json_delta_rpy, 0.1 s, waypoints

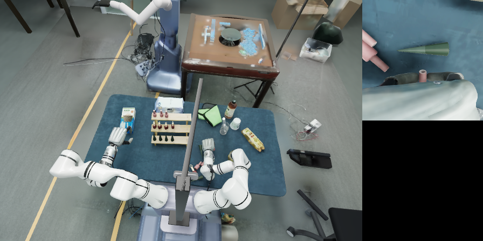R 405 -162 38, 6 -8 -99, 98 18 5, 13, tips -2 103 115, -12 120 140, -19 82 91, -37 86 78, -52 84 64. L 323 333 304, 46 -39 -79, 89 23 40, 26, tips -30 93 117, -27 116 153, -7 83 92, 3 93 75, 22 92 73. Camera -185 -1 1327, 54 4 -84, 10 -99 2

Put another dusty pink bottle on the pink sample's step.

{"right": {"position": {"x": 35.0, "y": 34.8, "z": 37.9}, "rotation": {"roll": 12.5, "pitch": -7.5, "yaw": 1.1}, "grip": 0.00, "index": {"index_x": 0.0, "index_y": -0.1, "index_z": 0.0}}, "left": {"position": {"x": 0.7, "y": -0.8, "z": -0.4}, "grip": 0.33, "thumb": {"thumb_x": 0.0, "thumb_y": 0.1, "thumb_z": -0.2}, "index": {"index_x": 0.1, "index_y": -0.2, "index_z": -0.1}}}
